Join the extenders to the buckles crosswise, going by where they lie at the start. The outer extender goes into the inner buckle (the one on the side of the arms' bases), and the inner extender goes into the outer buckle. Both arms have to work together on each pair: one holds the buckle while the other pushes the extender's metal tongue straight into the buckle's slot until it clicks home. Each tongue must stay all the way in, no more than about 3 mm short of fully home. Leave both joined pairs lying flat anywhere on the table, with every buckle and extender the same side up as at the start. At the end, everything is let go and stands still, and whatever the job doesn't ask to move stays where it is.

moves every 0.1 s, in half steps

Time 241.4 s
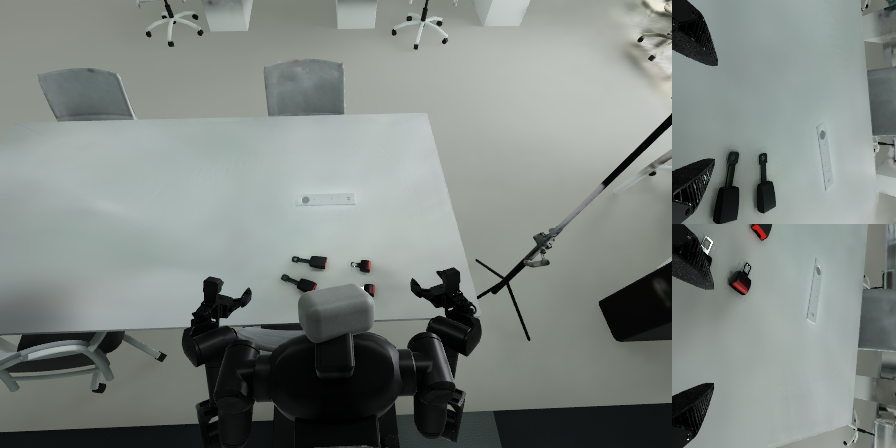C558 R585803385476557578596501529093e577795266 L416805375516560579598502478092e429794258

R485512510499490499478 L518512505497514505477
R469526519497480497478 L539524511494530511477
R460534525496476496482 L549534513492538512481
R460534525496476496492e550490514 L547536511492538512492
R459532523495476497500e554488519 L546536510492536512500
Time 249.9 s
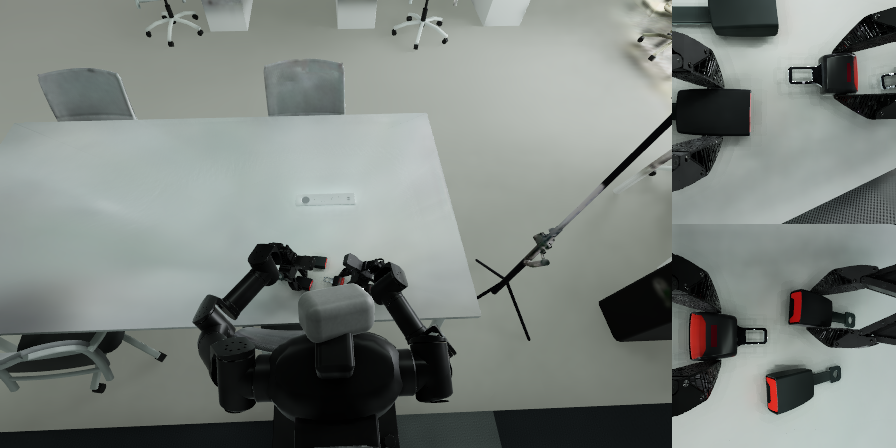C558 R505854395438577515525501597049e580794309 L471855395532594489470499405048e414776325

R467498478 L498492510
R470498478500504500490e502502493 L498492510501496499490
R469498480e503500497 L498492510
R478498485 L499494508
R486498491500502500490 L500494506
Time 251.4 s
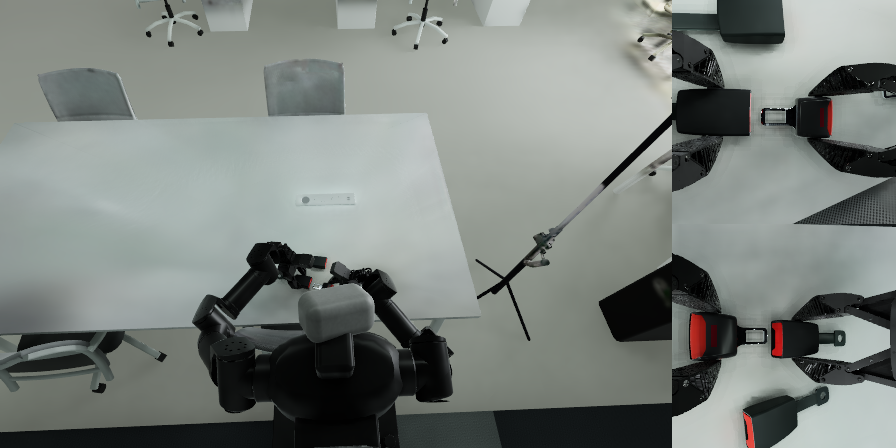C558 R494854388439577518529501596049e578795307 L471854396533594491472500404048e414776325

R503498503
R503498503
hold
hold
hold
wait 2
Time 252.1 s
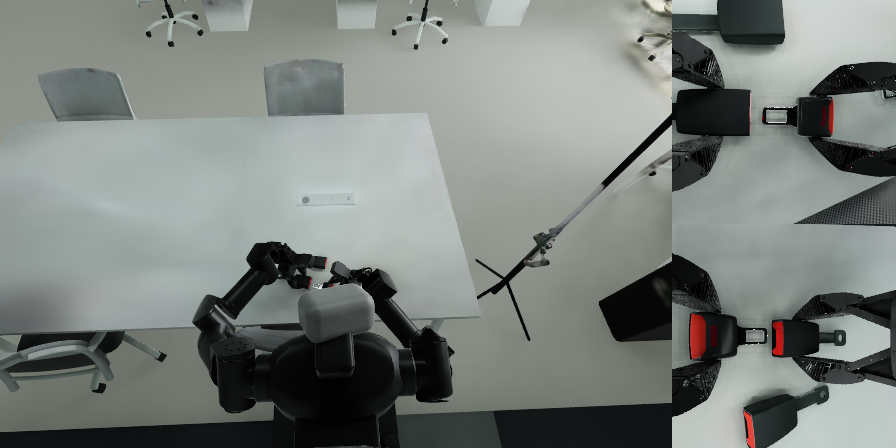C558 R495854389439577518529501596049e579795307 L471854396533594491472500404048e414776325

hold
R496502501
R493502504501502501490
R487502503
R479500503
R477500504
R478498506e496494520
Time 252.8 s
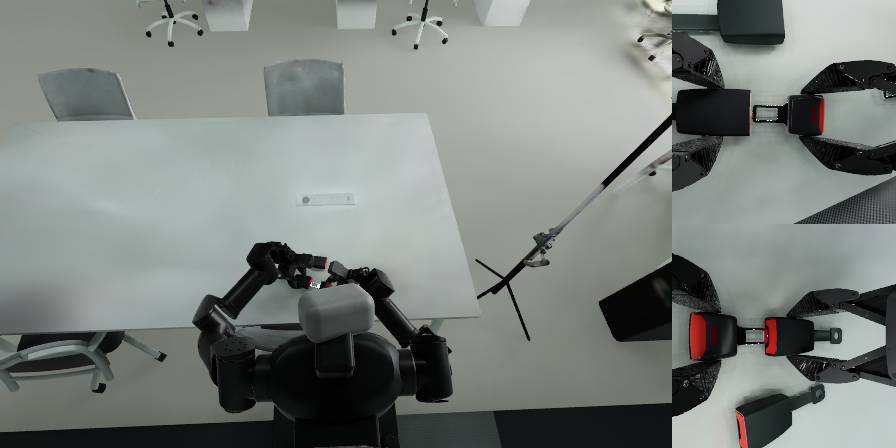C558 R491854390438576519530500595049e577795309 L471854396533594491472500404048e414776325

R477500504e496494522
R476500503
R471502504
R461498505
R466498506
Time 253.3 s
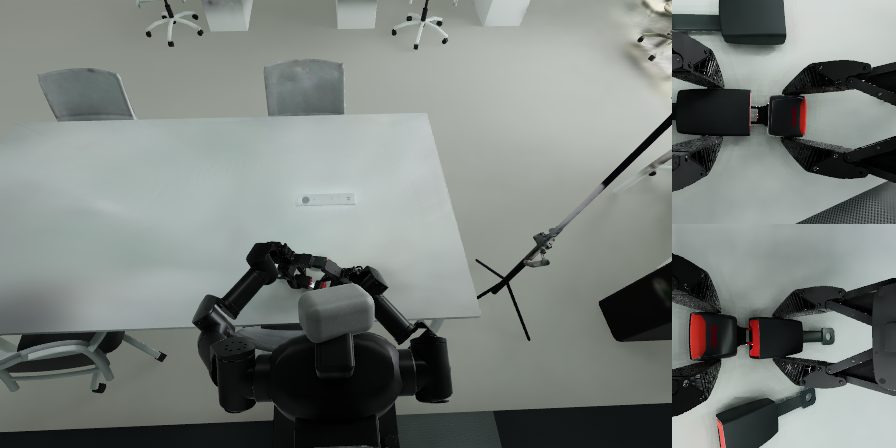C558 R486855391439577519530500595049e574794312 L470854397532594491472500404048e414776325

R468498507e487494522
R474496504e496492522 L506498498
R479496500 L510498496
R480496499 L509498498
R489498496 L506500498
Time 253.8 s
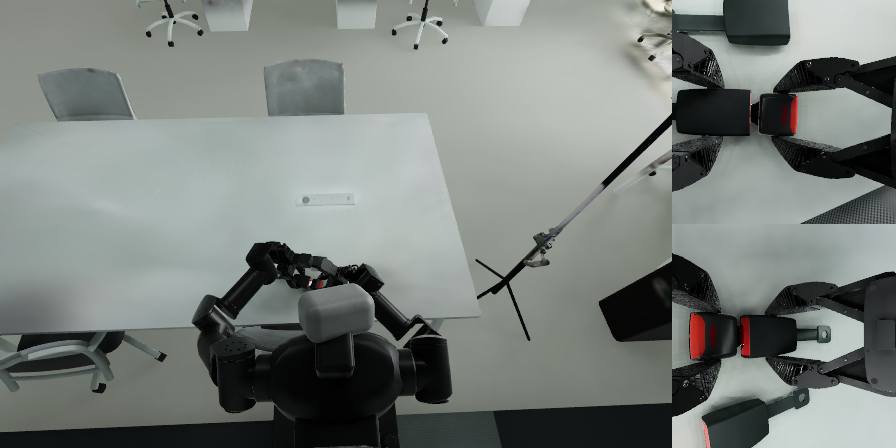C558 R483855393439577519530500595049e573793316 L469854397532594491473500404048e414776325

R495498497 L506498498
R497498497e514494509 L506498498
R502498496e518492511 L506498498
R506498498 L506500498
hold
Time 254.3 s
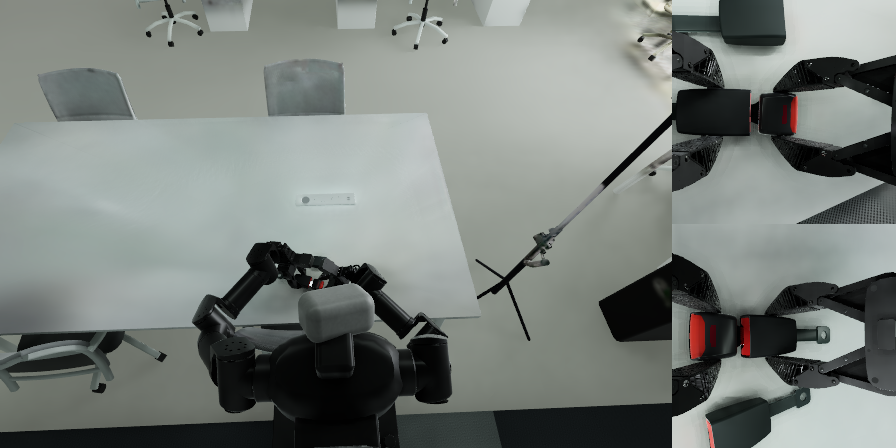C558 R484854392439577519530500595049e575792317 L470854397533594491472501404048e414776325

hold
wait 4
R499504499 L497504500
R499508499 L497508500
R499510499 L500510500
R500510500 L501512501
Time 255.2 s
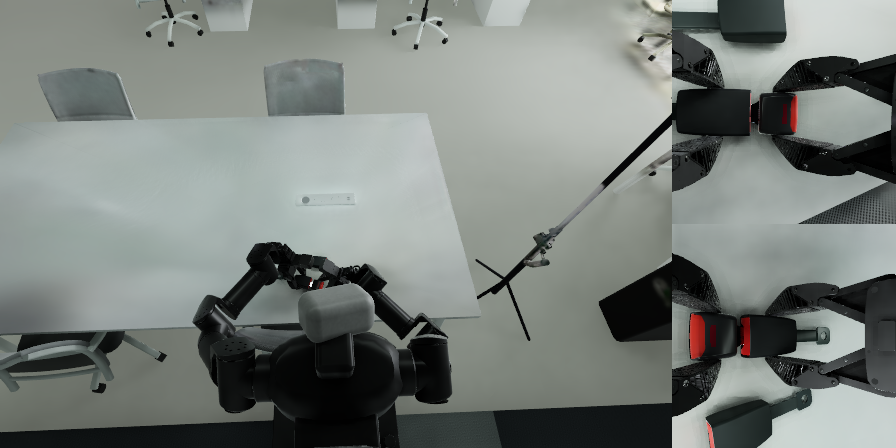C558 R484856392438576519529500596049e576792317 L470855396533594491472500404048e414776325

R500510500 L500510503
R497506500499500501522e505494509 L499508501500498500523
R497504500499500501522e508494512 L499506501500498500523
R500504500499500499519 L499504501501498501520
R508504503500502497509 L490504504501498501509
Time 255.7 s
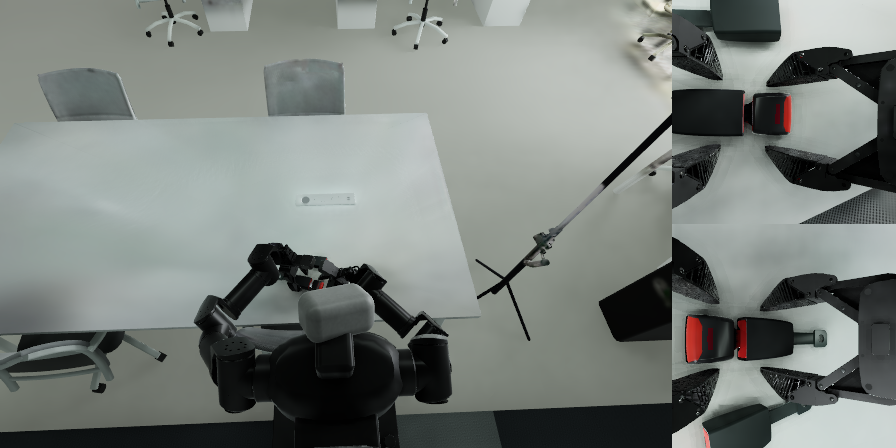C558 R483857392438576518529501596068e576791318 L472856396534594491472500404067e415777325

R507502502 L488504505
R506502500 L486506505
R507504502 L487504506
R504502502 L490502504
R503502503 L494502502
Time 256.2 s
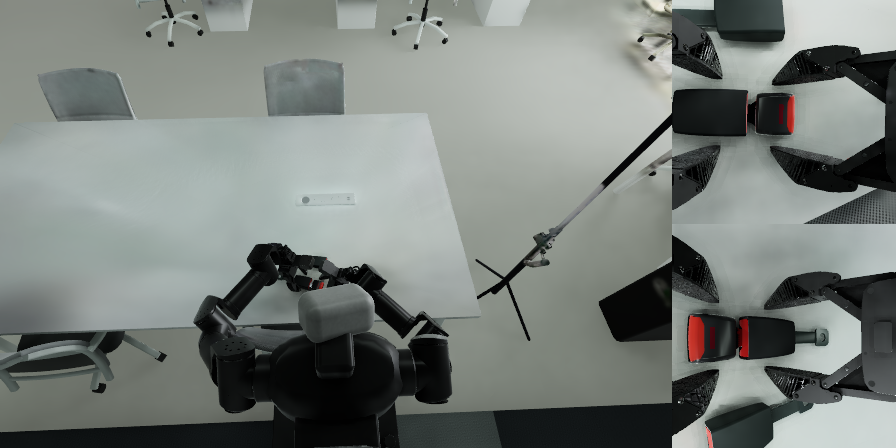C558 R483857392438576518530501596069e577791318 L471856396533594491472501404069e414776325

L496502501
hold
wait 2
R508462501 L502464506
R518428500500498500500 L505430509501498501500
R545416500501492501500 L518418527504498499500
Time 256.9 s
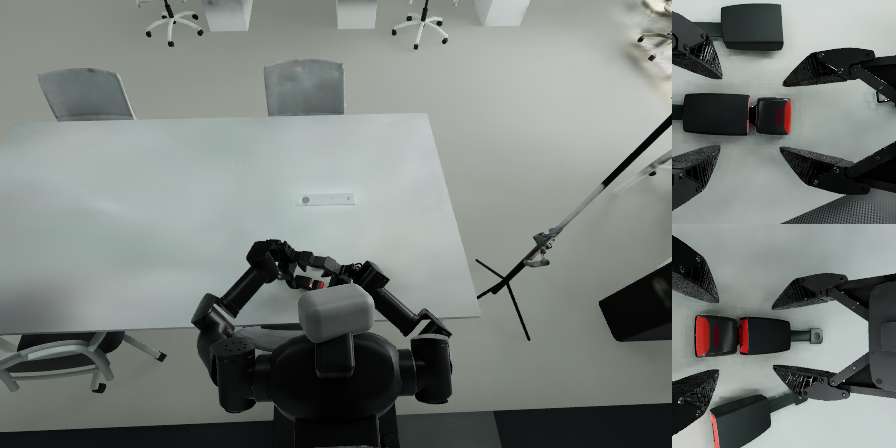C558 R487848391438577517528501596069e580790318 L471849398533594492474500403069e414775326

R574426496501490501500 L526426536506498498500
R585458497501492499500 L528452537506496498500
R575478495500492500500 L528474534506496498500
R570490489499492501500 L525486531
R547494496 L516490521
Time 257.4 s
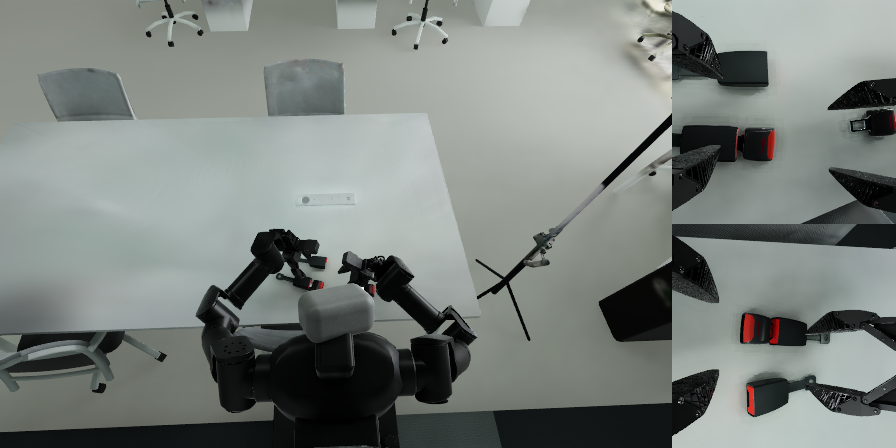C558 R505840391437576514522500598069e596784316 L477840406534594496477505403069e417773331

R546500494500496500500 L517498519503498500500
R556502488500492500500 L521504524503498500500
R577506493499492499500 L527504530504498499500
R547506493 L517500519
R549510494499496499500 L517506517503498500500
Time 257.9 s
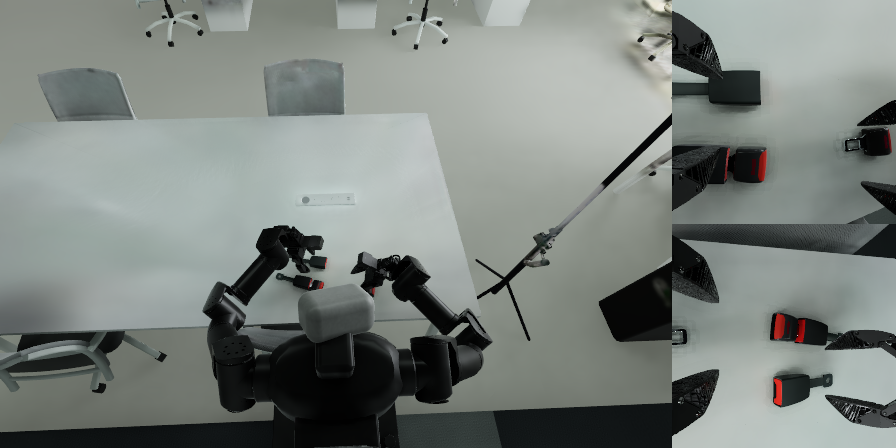C558 R518840390436576511516500599069e605780313 L481840412535594500479508402069e422772334

R554512489499494501500 L520510525
R570516494499496499500e527488476 L523512525501498499500
R550512493 L517508519
R536512495497496500500 L513510512501498499500
R532514493 L512510513
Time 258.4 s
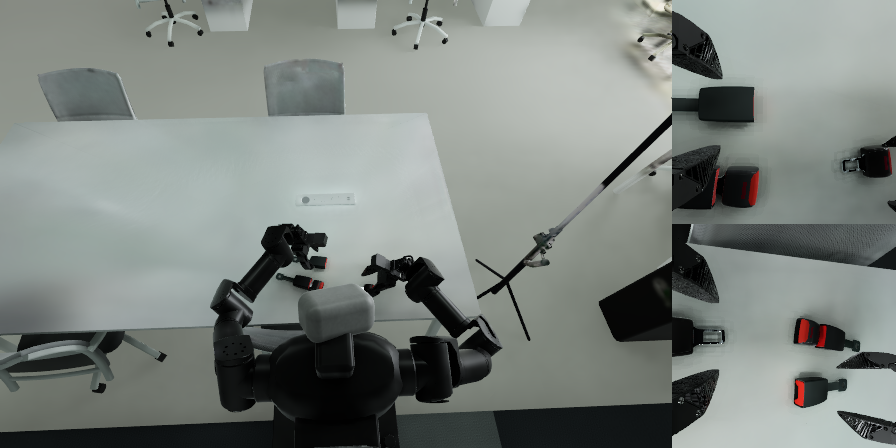C558 R530842389436577508512500599069e610777309 L484843417536593502482510402069e427772337

R531514496499498499500 L512510511
R524510494 L511508509501500501500
R519508494499498501500 L509506508
R514506495 L508506506
R514506495 L507504505
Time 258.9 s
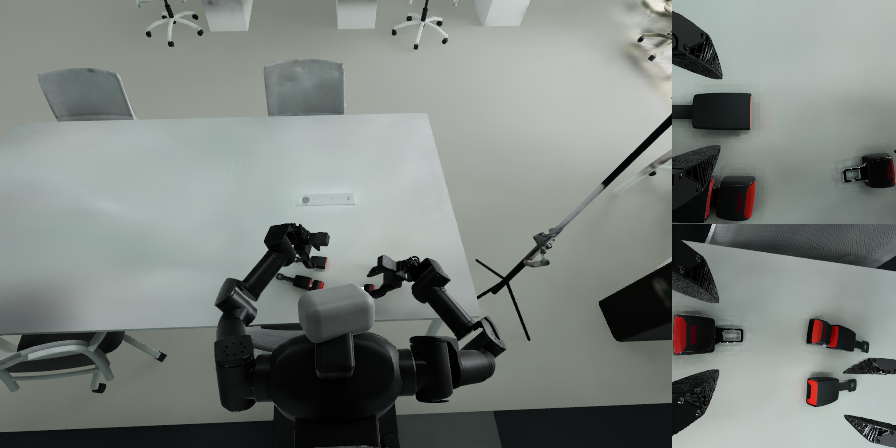C558 R536844388436577507511500599069e612776308 L486845419535594503482510402069e430771338

R512506495500498500500 L505502503501500499500
R510506496 L505502503
R510506496 L505504503
R510504496497498500500 L505504503
R506504495 L507500502
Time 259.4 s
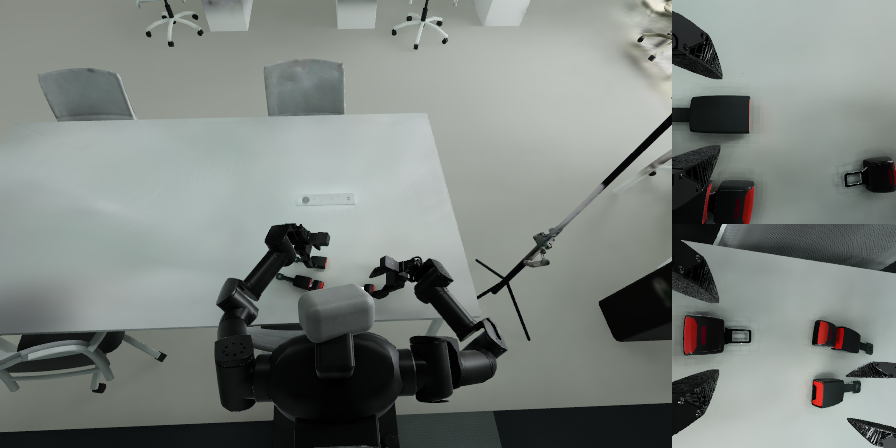C558 R538845388436577506509500600069e613775308 L486846420535593504483511402069e431771339

L506498500
R499500496 L503498500e494492505
R499500496 Le494492505
hold
hold
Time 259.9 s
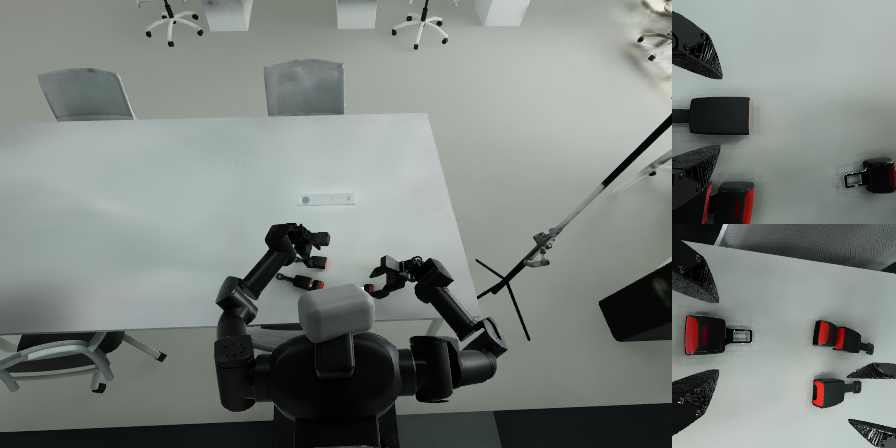C558 R538845388436577506509500600069e613775308 L486846421535593504482511402069e431770339

L504500499
L504500499
hold
hold
hold
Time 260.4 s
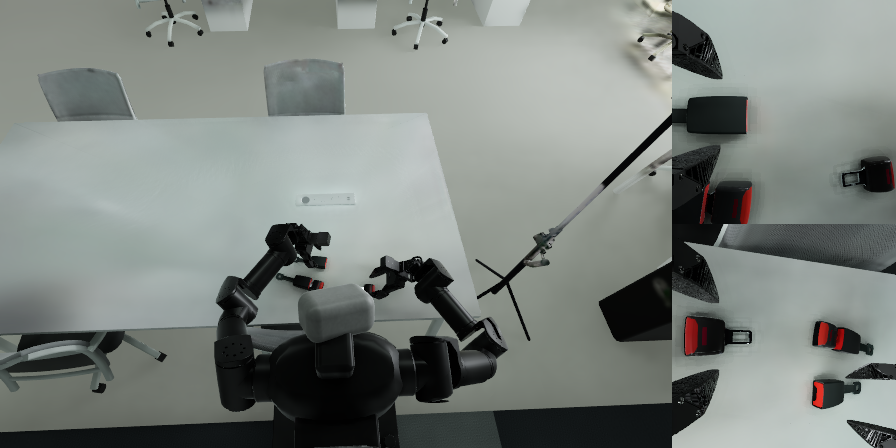C558 R538845388436577505509501600069e613775308 L487846420536593504482511402069e431770339

hold
R500518500 L499518501
R501534499 L499532501
R500534500 L500532497
R499526501 L502528496
R498522504 L502524496
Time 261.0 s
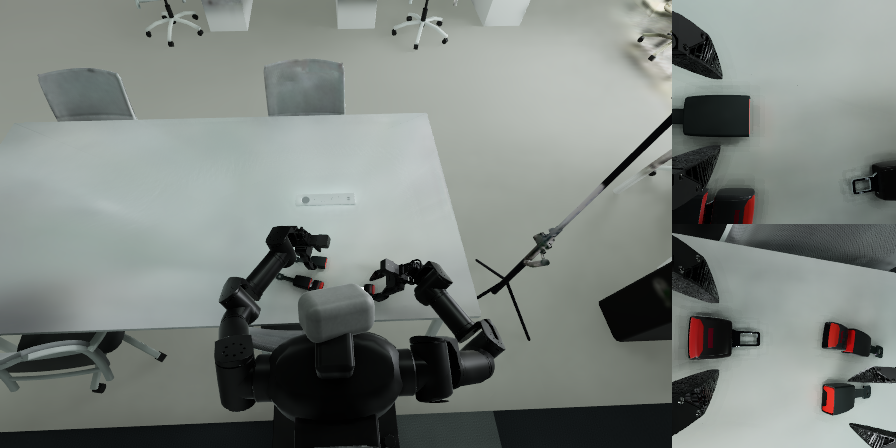C558 R539852387436577505509501600069e612777308 L487852421536593504482511402069e433770340

R498520504 L502522496
R497514503 L502516496
R497512503 L502514496
R497512503 L503512497
R497512503 L503512497
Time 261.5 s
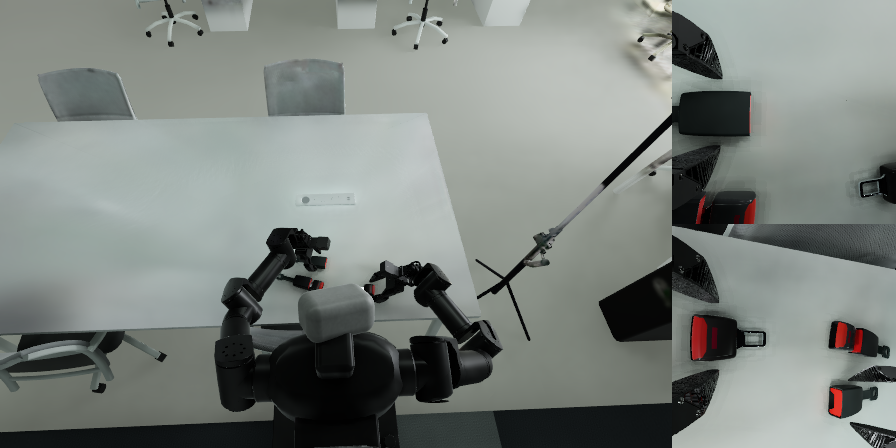C558 R539855387436577505509501600069e610778308 L487855421535593504482511402069e434771340

R496510504 L503512497
R496506504 L501508499
R497504505503502500460 L501506499500498500460
R498504504503502500460 L501506499500498500460
R499504501500502500460 L503504497500500500460e494494505
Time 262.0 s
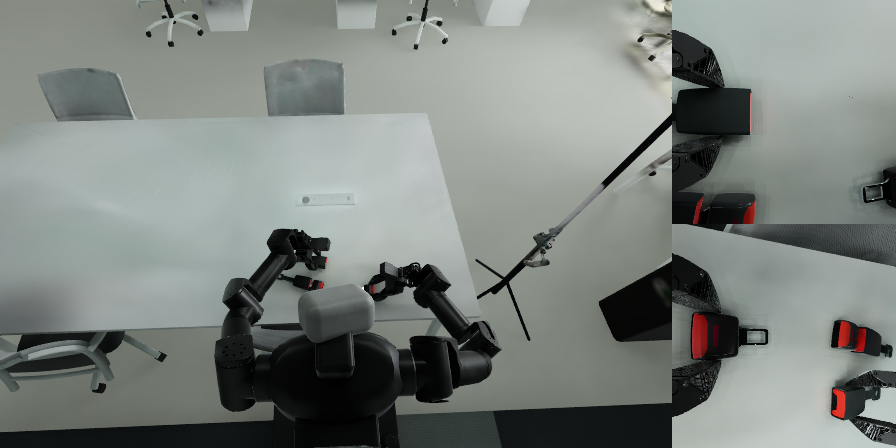C558 R539857387436577506509500600049e610778308 L487857421536593505484511402050e435771340

R497502503500502500460 L503502497500502500460e494492505
R497502503500500500460 L496504498500502503460
R497502503500500500460 L496502498500500500460
L496502498
L497502497
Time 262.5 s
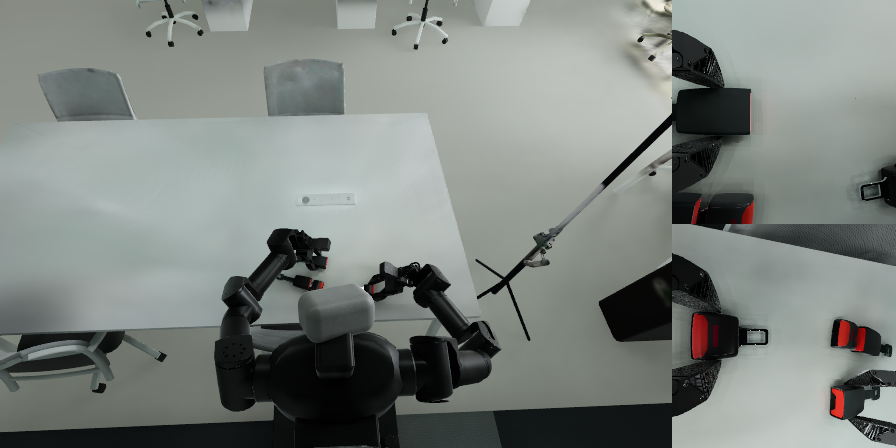C558 R539857387436577506509500600049e610779308 L487857421536593505483511402050e434770340

hold
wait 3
R498490513 L513492494
R494480527 L528480489500498500490
R486478550 L552480480500496500490
R479482561501502501490 L563482481
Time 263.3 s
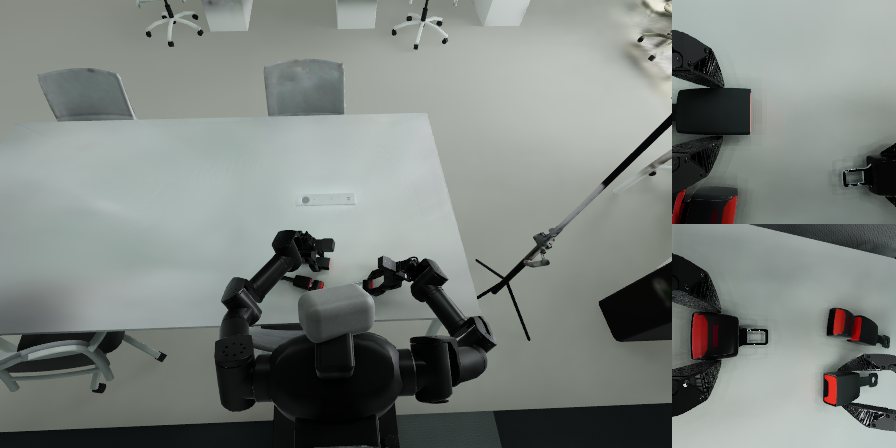C558 R537855394437577506510501599049e607779312 L492855418534594505486510401050e434772339

R480486555 L562488480500498497490
R483490544 L551490485
R486492539 L542492490501498499490
R488492532 L537494494
R490492525 L532494493
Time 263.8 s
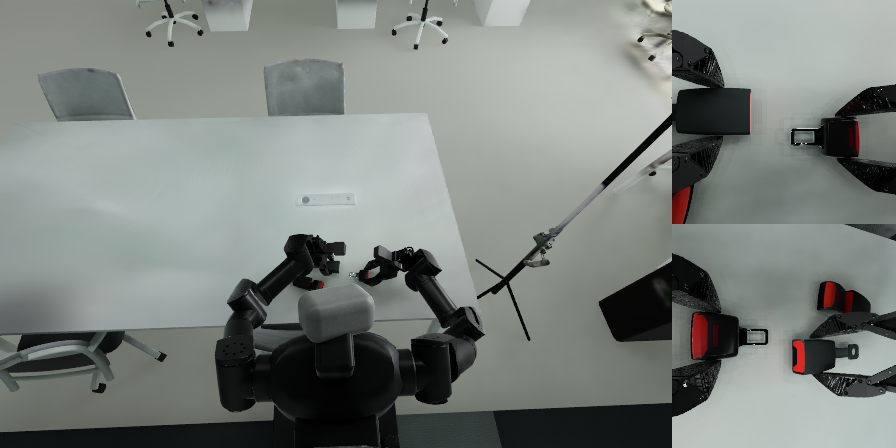C558 R534854403437577506511501599049e600779320 L502855414534594506489510401050e438774338

R492494521 L526494496
R493494517 L521492497503500497490e500494506
R493494514 L520492498e497492505
R492494512 L513492502
R492494512 L514492504501498499490
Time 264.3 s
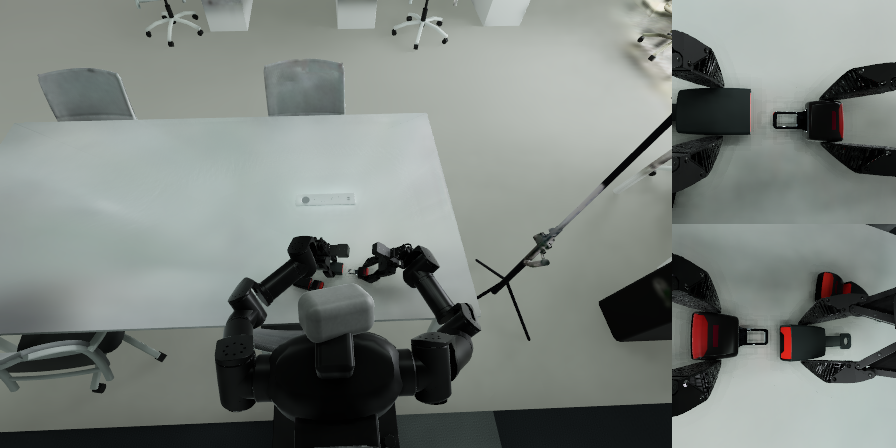C558 R533854406437577506511501599049e598779323 L505855412535594506489511401050e438774338

R494492511 L517492501
R495492510 L518492500
R495494507 L513492502
R496494504 L508492503
R497494503 L507492505
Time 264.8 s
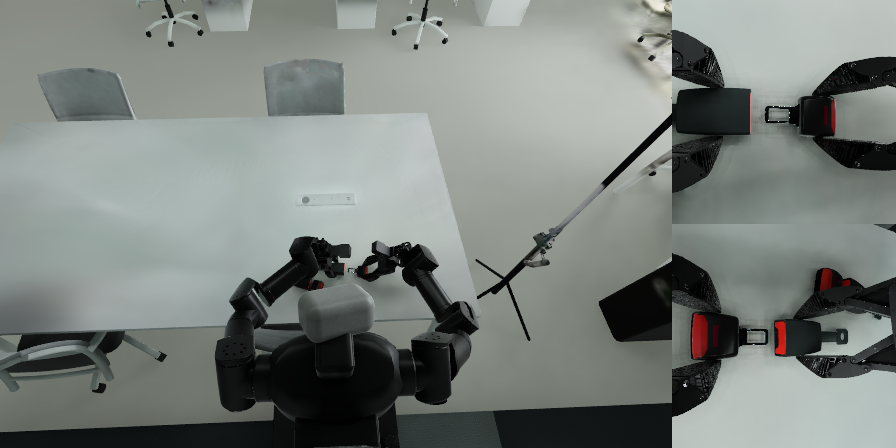C558 R533854408437577506511501599049e597779325 L506855412535593507490511401050e439774338

R497494503 L507492505
R496494501 L505494503
R496492501 L504494504
R497494503 L503496503
R499496501
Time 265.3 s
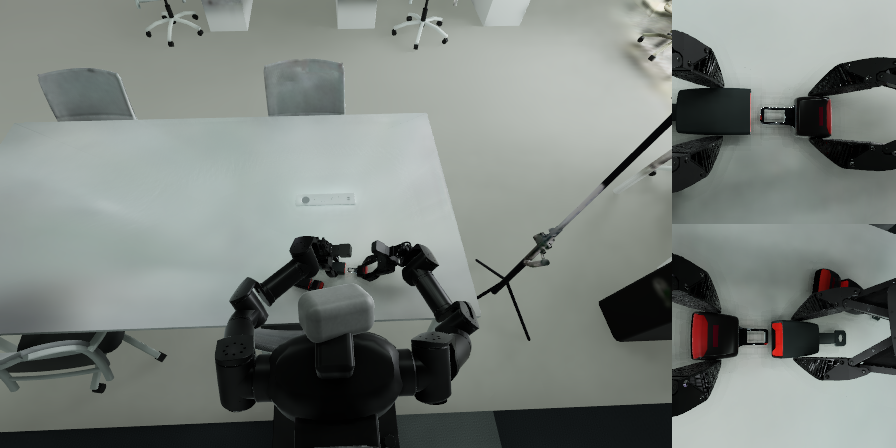C558 R532854408436577506511501599049e597779325 L507854412536593507490511401050e439774338

hold
hold
hold
hold
R498502504501500501490
R497504508503496500490
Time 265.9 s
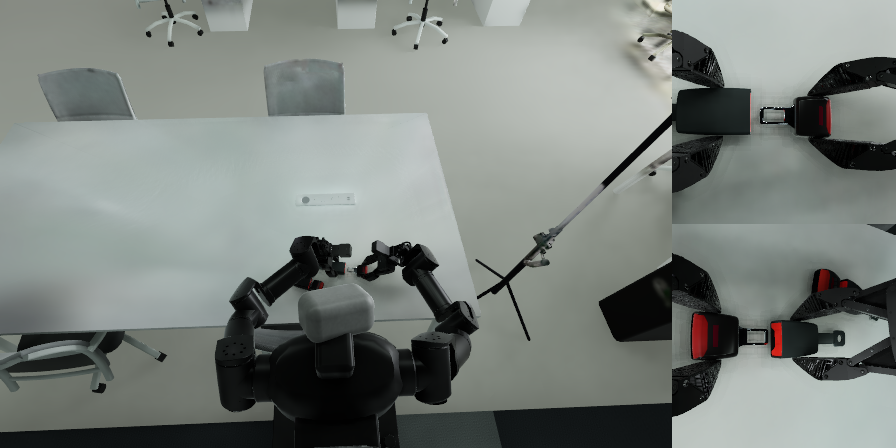C558 R532854408436577506511500599049e597779325 L507854412536593507490511401050e439774338

R493504507
R490502504
R486502502
R483500502
R476500503
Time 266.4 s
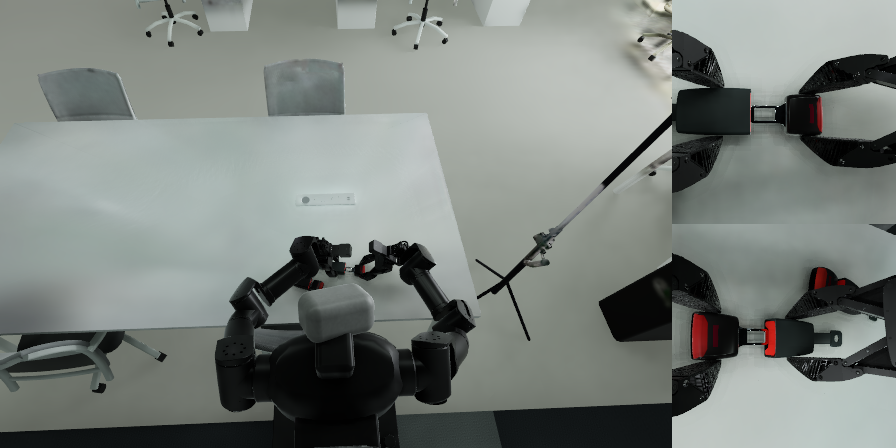C558 R529854409436577506509500600049e594779326 L507854412536593507490511401050e439774338

R472500501
R469500501
R467500502
R467500502
R470498502
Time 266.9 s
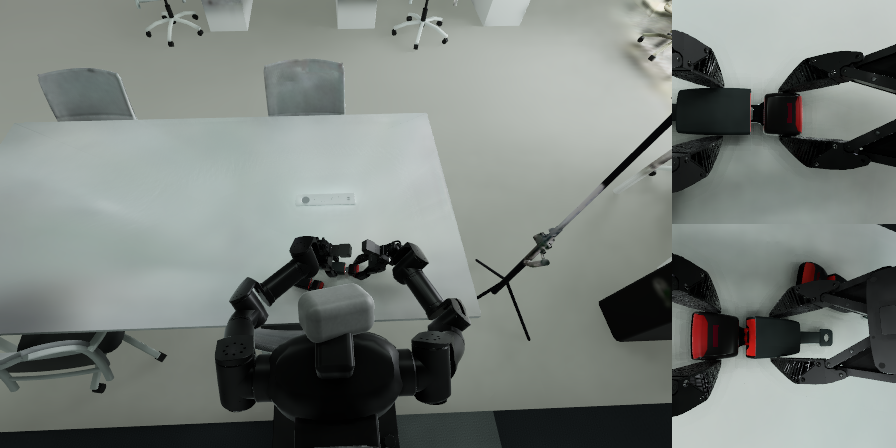C558 R523854410436577507510500600049e591780327 L507854412535593507490511401050e439774338

R475500498
R477498499 L503498500
R479498497 L504498499
R487498498 L504498499
R493498498 L504498499
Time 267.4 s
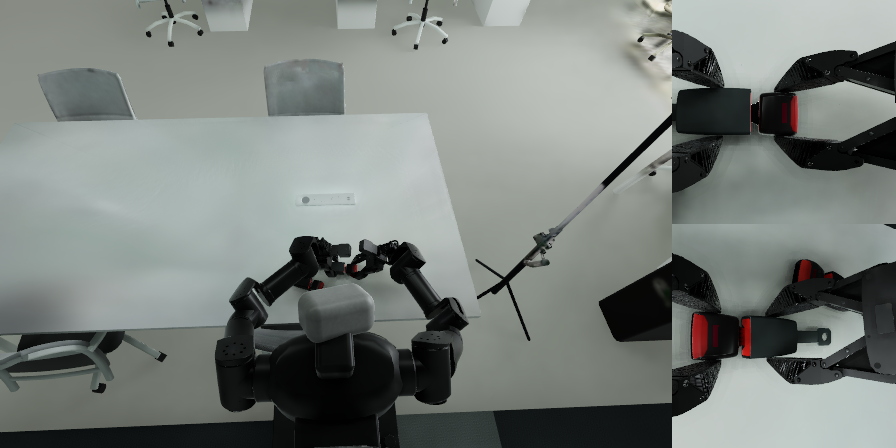C558 R521854410437577507510500599049e590780328 L506854412535593507490511401050e439774338

R497500500 L504498499
R501500499 L504498499
R504500499 L504498499
R504500499
hold
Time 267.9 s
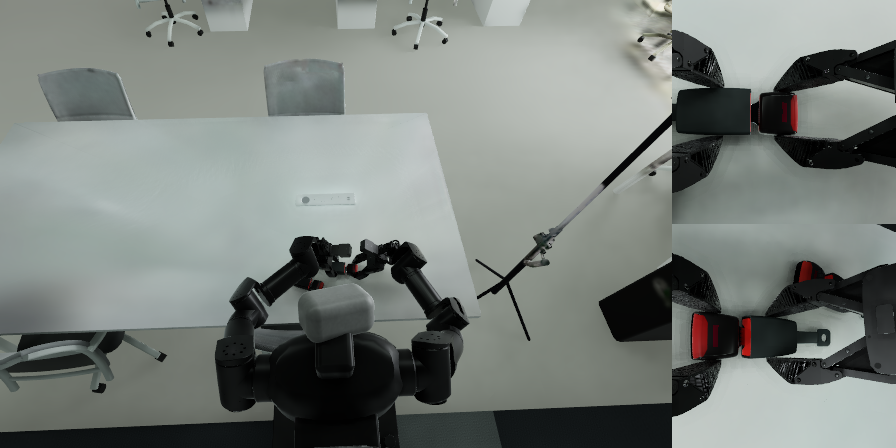C558 R521854410436577506509500600049e590780328 L507854412535593507490511401050e439774338

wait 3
R500506500 L500504500
R500510500 L500508500
R500512500 L499510501
R497512500 L497512500
R497512500 L497512500
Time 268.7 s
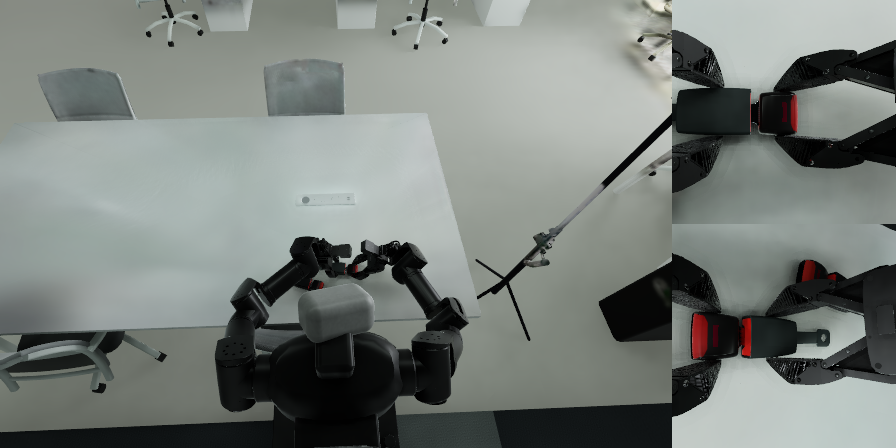C558 R522856410436576506509500600049e590780328 L507856413536593507490511401050e440774338

R499510499500500500518 L497510500500500503517
R499508499500500500518 L497508500500500503517
R497504500500500500516 L497504500500500500515e494492505
R497502500500500500508 L484510500500498503507e490492504
L477510504
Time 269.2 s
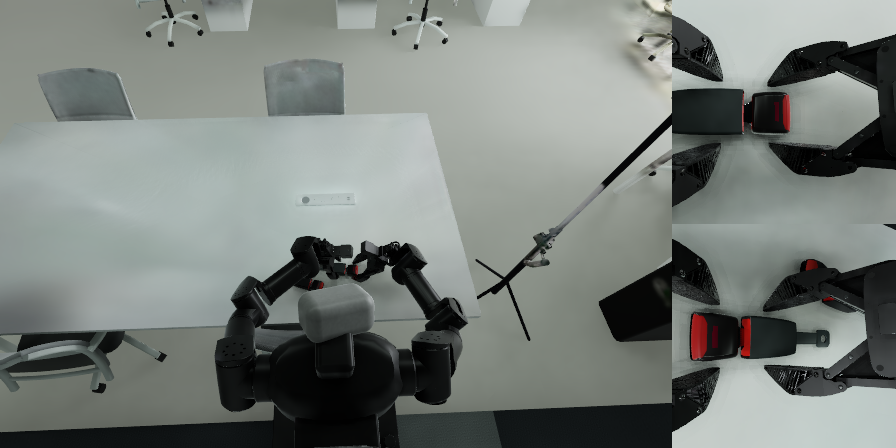C558 R522857410436576506509500600066e589780328 L509855412537593507489512401065e440773339

L483510502
L490508498
L493506498
L494504500
hold
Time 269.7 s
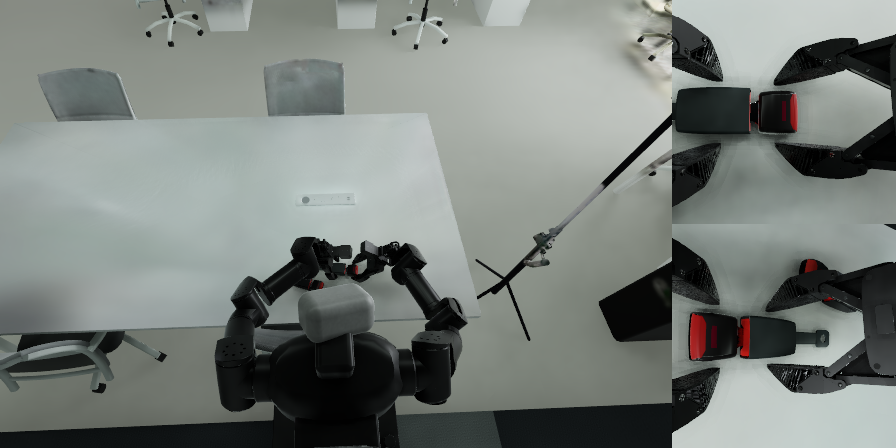C558 R521857410436576506509500600066e590780328 L507857412535593507490511401065e439773339

hold
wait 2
R503476500 L496476501
R507452499 L493452501
R523432501 L484432503
R535428501 L474424504
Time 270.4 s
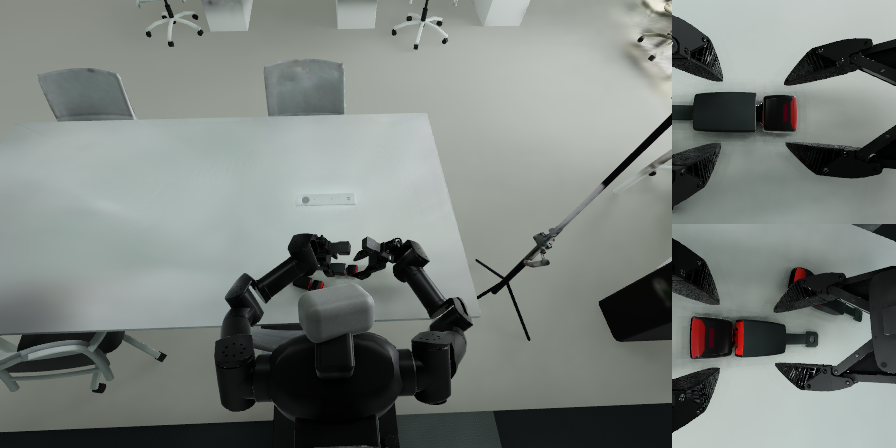C558 R523848410436576506509500600066e594779327 L504847412535594507490511401065e435771339

R543434500 L464430508
R546440497 L460438509
R530466498 L476466506
R514488501 L493486504
L503498497
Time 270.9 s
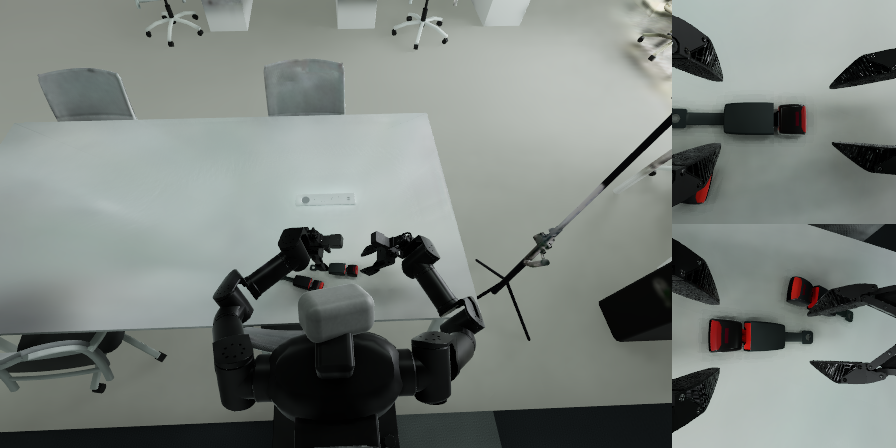C558 R530838410436576506509499600066e600776326 L498838413535593507490512401065e428768340

hold
hold
hold
hold
hold
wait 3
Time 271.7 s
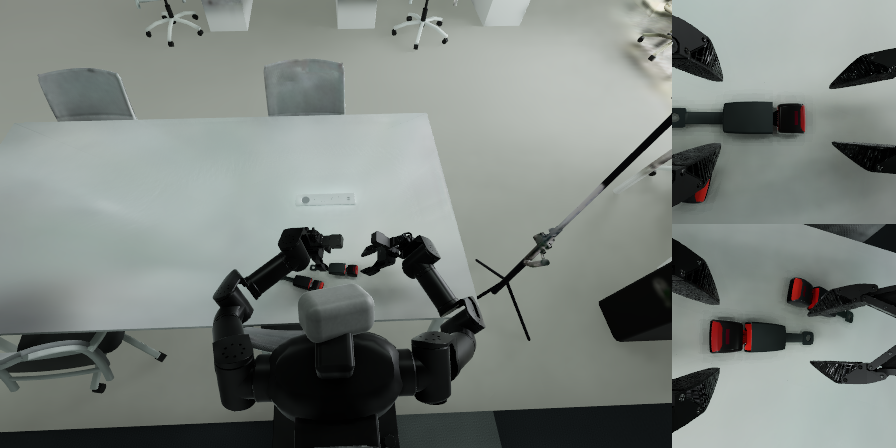C558 R530838409436576506509500600066e600776326 L498838413535593507490512401065e428768340

hold
hold
hold
hold
hold
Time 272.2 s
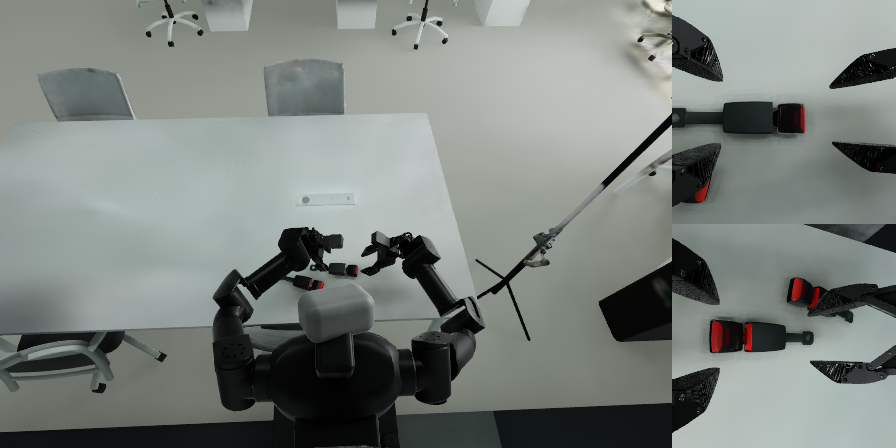C558 R530838409436576506509500600066e600776326 L498838413535593507490512401065e428768340

hold
hold
hold
hold
hold
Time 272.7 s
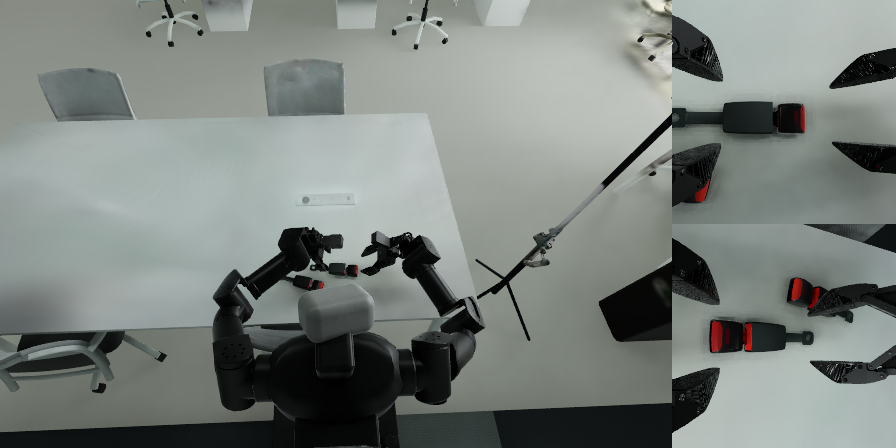C558 R530838409436576506509500600066e600776326 L498838413535593507490512401065e428768340

done
